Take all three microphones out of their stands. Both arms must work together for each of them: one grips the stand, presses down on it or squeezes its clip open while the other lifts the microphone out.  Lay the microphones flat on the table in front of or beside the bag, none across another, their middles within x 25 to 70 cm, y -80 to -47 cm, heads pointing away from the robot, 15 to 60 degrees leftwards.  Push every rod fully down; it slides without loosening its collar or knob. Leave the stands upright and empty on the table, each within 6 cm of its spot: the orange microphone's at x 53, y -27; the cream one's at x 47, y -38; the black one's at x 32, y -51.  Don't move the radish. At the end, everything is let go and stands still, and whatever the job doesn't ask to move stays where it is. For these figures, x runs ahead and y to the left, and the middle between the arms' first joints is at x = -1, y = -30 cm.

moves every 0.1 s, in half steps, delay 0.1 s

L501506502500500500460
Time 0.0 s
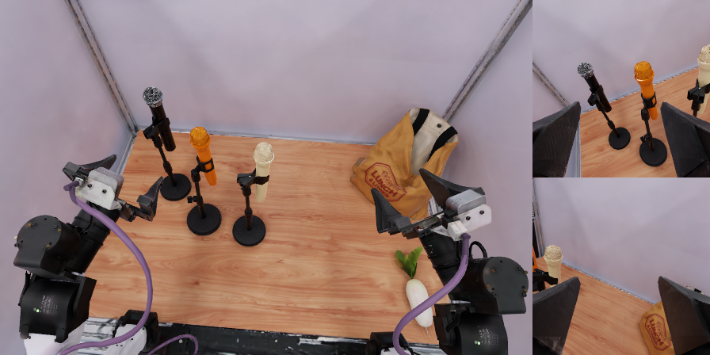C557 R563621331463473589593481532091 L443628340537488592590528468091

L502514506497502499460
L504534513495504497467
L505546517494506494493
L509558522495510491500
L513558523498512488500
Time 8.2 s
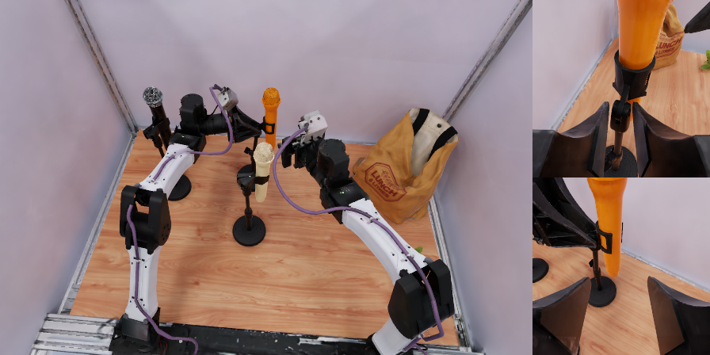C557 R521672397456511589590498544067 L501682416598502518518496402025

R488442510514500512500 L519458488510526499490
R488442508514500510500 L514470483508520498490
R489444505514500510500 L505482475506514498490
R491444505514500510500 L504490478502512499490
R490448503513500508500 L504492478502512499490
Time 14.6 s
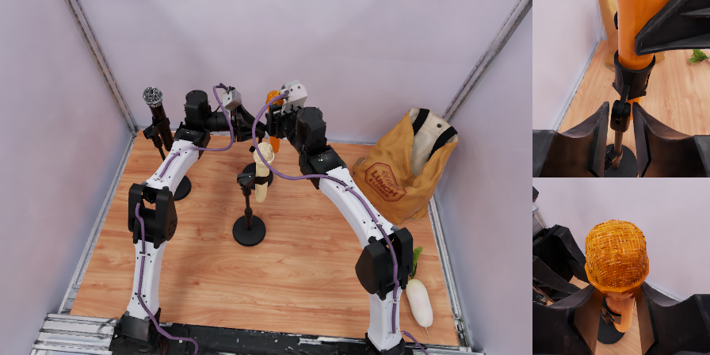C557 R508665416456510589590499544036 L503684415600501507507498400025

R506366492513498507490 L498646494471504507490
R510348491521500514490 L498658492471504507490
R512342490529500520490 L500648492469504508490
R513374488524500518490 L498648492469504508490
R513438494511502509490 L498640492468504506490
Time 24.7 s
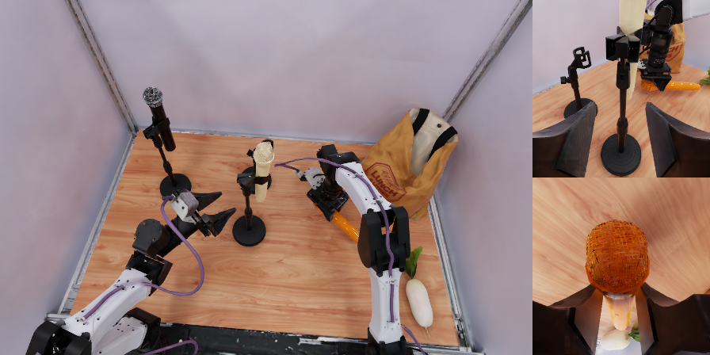C557 R559739372496600501572502569036 L480685354576484563563498423056

R499492503 L500506500
R499492503 L500506500
R499492503
R499492504
R499492504
R499492504
R499492504
R499492504
R499492504
R499494504
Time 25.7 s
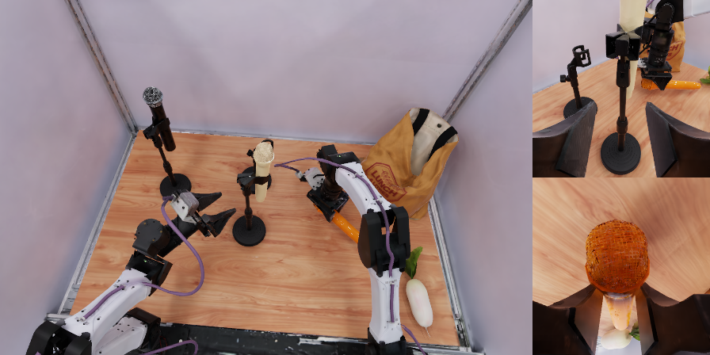C557 R559738372496600501572502569036 L480685354576485563563498423056

R499498504
hold
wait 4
R500504500 L506498505
R500508500 L511498509
R500518500 L527496521
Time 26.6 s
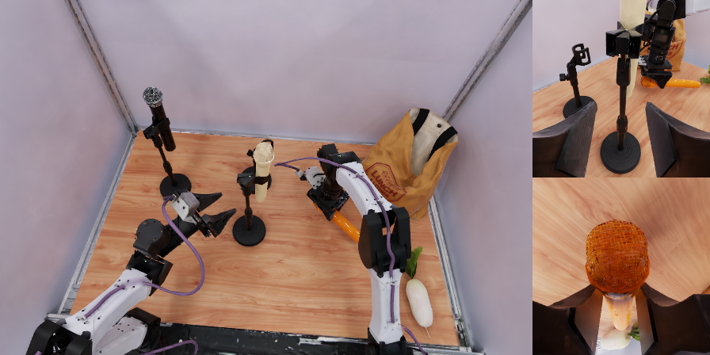C557 R559738373495600503572501569036 L480687355576486563563497423056

R500528500 L542490529
R500538500 L556478537506500498500
R501544502 L558460547511498496500
R499542503 L550450545515496495500
R499540503 L542452539517496495500
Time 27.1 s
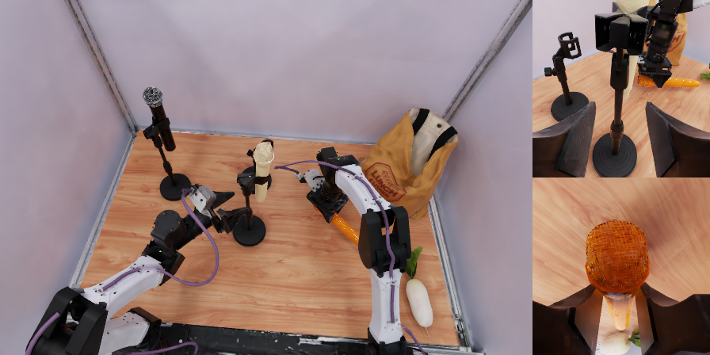C557 R559742372495600503572501569036 L490691360578491562562494422056

R499532504 L528454529515496495500
R501528502 L519456521515496495500
R500526500496500501514 L513456515513498496500
R501526496496500499513 L509458510513498496500
R502526493494500500512 L509460508511500496500
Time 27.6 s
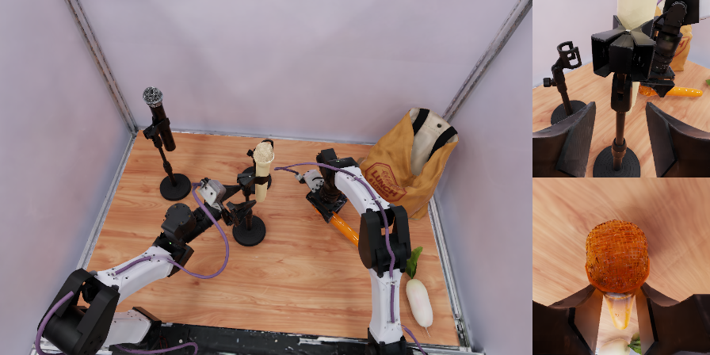C557 R559744374495600505572500570047 L493690364577490563563496422056

R502526493 L508462506511500496500
R503512495 L508462506511500496500
R503500495 L508464506511500496500
R501472496497502499500 L508468506510500497460
R501444496498502501500 L505480503506500498460
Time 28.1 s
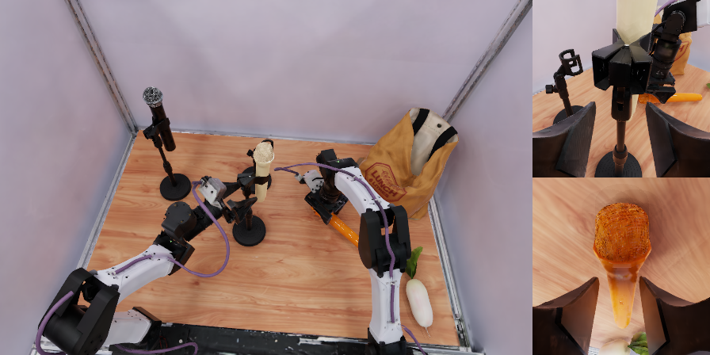C557 R559744373495600504572501570048 L494687365577486563563498422044

R495414497508504506518 L503494501502500499465
R491394499519506513518 L501498502500498500485
R492408496516506512513 L501498502500498500485
R486404494527508519500 L501490502502498499485
R481414491530510524500 L501482502503500497490
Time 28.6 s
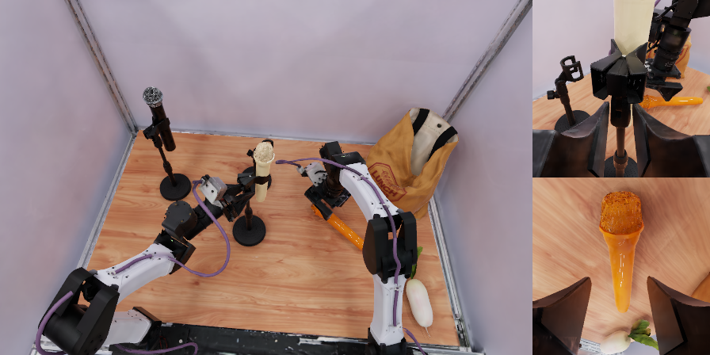C557 R558730374492599514573497569066 L494686365577486563563499422025

R476418489537512530500 L503456503509500495490
R471406501547514536500 L506428505514500491490
R467400514552514538500 L516410512519508488490
R464398519554514540500 L524390518524514484490
R463400524554512540500 L542394527526526483490
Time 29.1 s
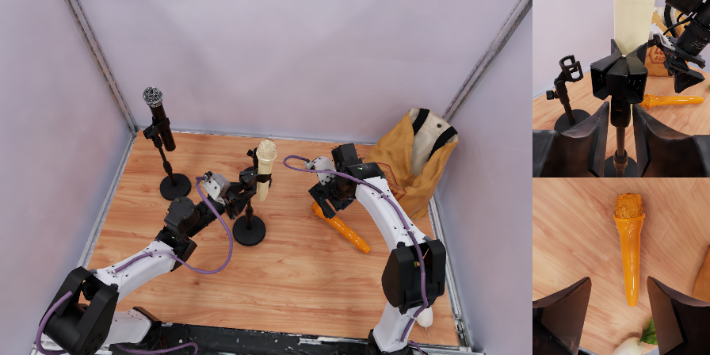C557 R555715369479591536578493563066 L497686367578489562562498422025

R463404522554512540500 L553396530526538483490
R463400524554512540500 L561402534526548483490
R463396524554512540500 L564410532526554483490
R463392524556512539500 L570414529526558483490
R463390522556512539500 L570418522524560484490
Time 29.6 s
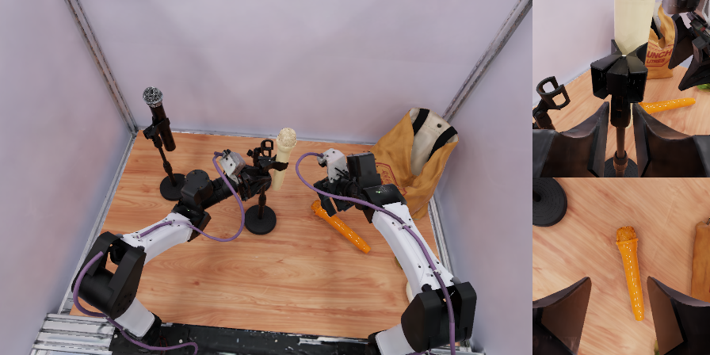C557 R552701369468572562584491554066 L509685379590490543543497410025

R460388521556512539500 L569422520522560485490
R463384522559512540500 L567426519521560485490
R465384521558512539500 L557434514517556486490
R470382520558514539500 L547442510515550489490
R473382521557514537500 L527456498512538492490
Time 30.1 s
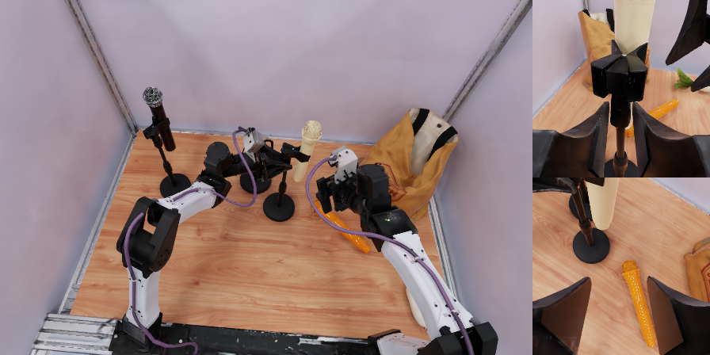C557 R546687368460544580588494547066 L524686388598486511511497401025

R479388519552514534500 L510466491508528493490
R483400520547512531500 L500474485505520494490
R489422518534510523500 L494472487503512495490
R492432515531508520500 L493482490499508498490
R493438513529508518500 L493490490497506499490
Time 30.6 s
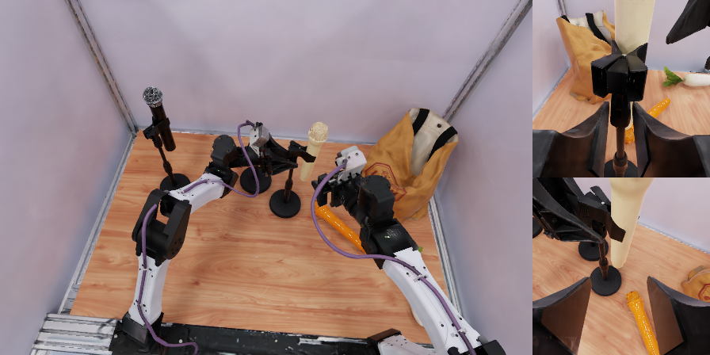C557 R543675370460521589591496541066 L527686389599485500500499400025

R494440508526506517500 L493496490496506499490
R494442506526506517500 L493502492496506501490
R495442506524506516500 L491506492494506502490
R495450506521506514500 L491512492492506502490
R495452506519506513500 L492516494490506503490
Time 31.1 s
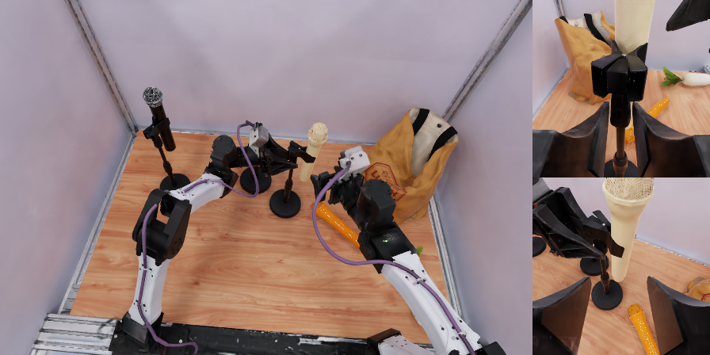C557 R541670370462511592592498539066 L527686388599484499499499400025

R497458505518504511500 L494520494490506503490
R499464504516504510500 L494520494490504503490
R501468504513502508500 L494520494491504505490
R499470503511502507500 L494520494491504505490
R499470503511502507500 L494520495489504505490
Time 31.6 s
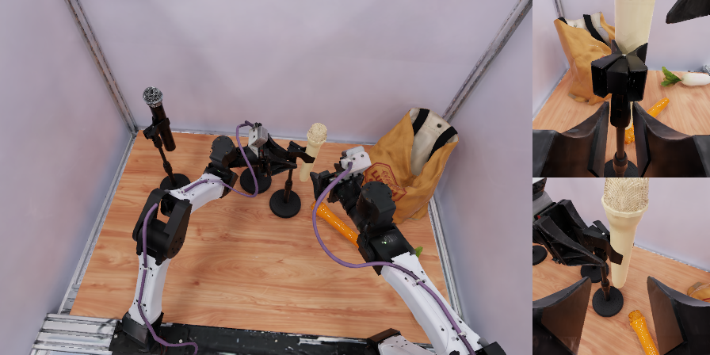C557 R541669371463508592593498538066 L526686388599484499499499400025

R499472503511502507500 L494520494489504505490
R499474503510502505500 L494520494489504505490
R501480502508502504500 L494520495491504505490
R500490500 L496520495491502505490
L498520494491504505490
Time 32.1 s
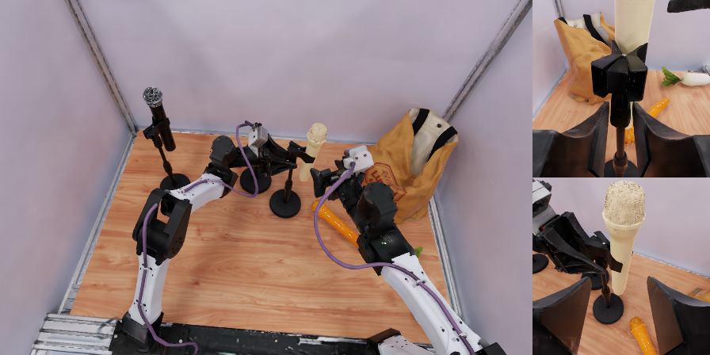C557 R541665371464502593593499537066 L526686388599484499499499400025

L498518494491504505490
R500504500 L498518494491504505490
R500506500 L500518494491504505490
R500504500 L502518493491504505490
R500504500 L502516493493504504490
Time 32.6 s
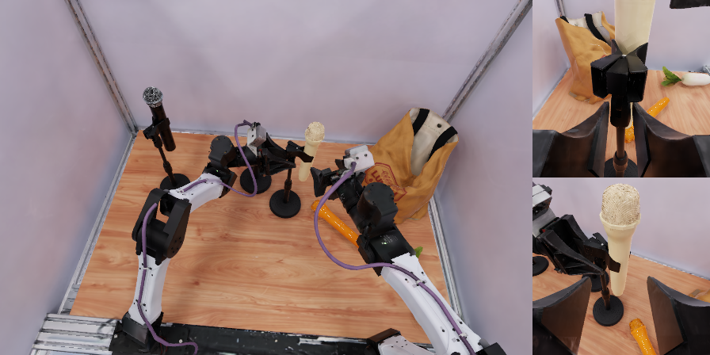C557 R541665371464501593593499536066 L525686389599484499499498400025

R500504500 L502516493493504504490
R500504500 L502514493493504504490
R500504500 L502514493495502504490
R500504500 L502512493494502502490
R500504500 L502512493495502504490
R500504500 L503512495494502502490
R500504500 L503510495494502502490
R500504500 L503512497494502502490
R500504500 L503510497495502504490
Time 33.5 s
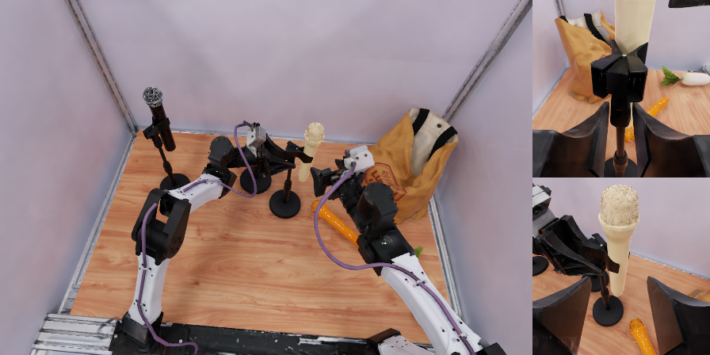C557 R541665371464501593593499536066 L525687388599484499499498400025

L503510497495502504490
R500504500 L503510497494502502490
L503510497494502502490
L503510497
L503510497
L503510497
L503510497
R496502508 L503510497
R493500513 L501512497
R485500532 L501514497495502504490
R478498551500498500500 L501518497495502504490
R469490570 L501520497495502504490
R465468578508498504500 L501522497495502504490
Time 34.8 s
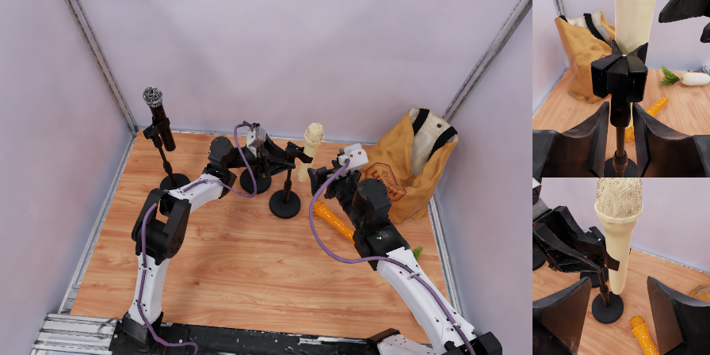C557 R539671376464508593593499536066 L525687388599484499499498400025

R466452571512498505500 L502522499495502504490
R470446564514496506500 L502520499495502504490
R475448548514496506500 L502520499495502504490
R480452536513498507500 L502520499495502504490
R486456523513498507500 L502520499495502504490
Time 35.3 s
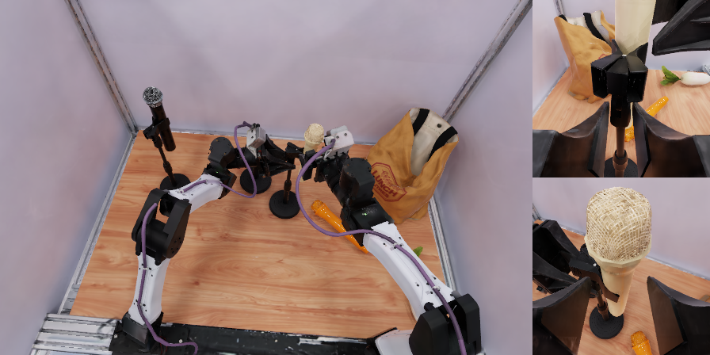C557 R535670387464509593593499537066 L525687388599484499499498400025

R489456518512498505500 L502520499495502504490
R490458514512498505500 L502520499495502504490
R489460512512498505500 L502520499495502504490
R491462511510498505500 L502520499495502504490
R491462511510498505500 L502520499495502504490
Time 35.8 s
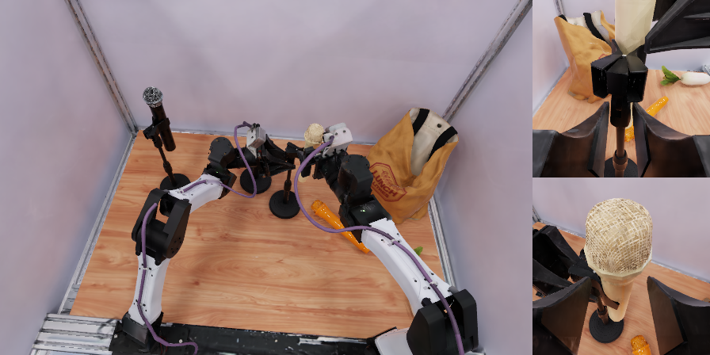C557 R534670388464508593593499537066 L525687388599484499499498400025

R491462511510498505500 L502520499495502504490
R490466509510498505500 L502520499495502504490
R494478506508498504460 L502520499495502504490
R497490503503498503460 L502520499495502504490
R499496503501498502463 L501526497491504505490
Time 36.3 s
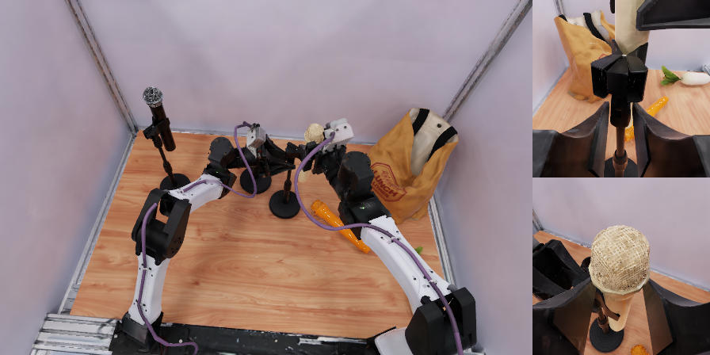C557 R533665389463503593593499537038 L525687388599484499499498400025

R496496501500498500480 L501534497488504508490
R496482501500498500480 L502552493482506510490
R498468501500498500480 L501572491475510514490
R498444501 L501594489472510517490
R499420498 L502616487470512518490
